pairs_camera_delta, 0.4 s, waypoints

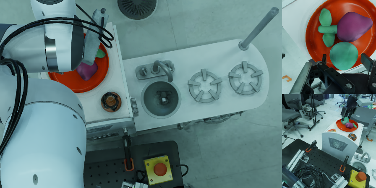R -212 -111 958, -12 25 96, -24 93 -27, 80. Camera 967, 0 -18 -98

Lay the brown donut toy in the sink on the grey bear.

position x=+40 y=+8 z=-69 rotation rx=-1.8 ry=-9.9 rz=-2.8 grip=-1
